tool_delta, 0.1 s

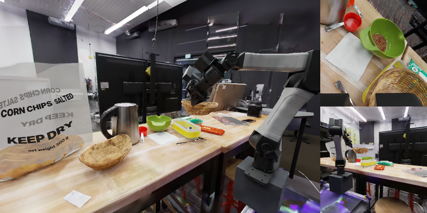R 172 89 612, -49 64 60, 34 -49 80, 3. Camera 327, 0 17 99, 100 -3 0

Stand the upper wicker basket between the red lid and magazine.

R461554526492499508497
